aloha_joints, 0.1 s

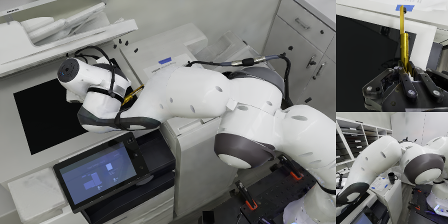R joints 50 47 -22 -74 -8 118 -64, 652 349 62, 20 -34 -92, -97 -21 -13, 19. Camera -8 529 955, 49 -30 -82, -53 -85 0
[0.874, 0.827, -0.381, -1.297, -0.140, 2.052, -1.118, 0.22]

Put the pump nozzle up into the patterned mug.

[0.871, 0.840, -0.382, -1.278, -0.140, 2.054, -1.117, 0.00]
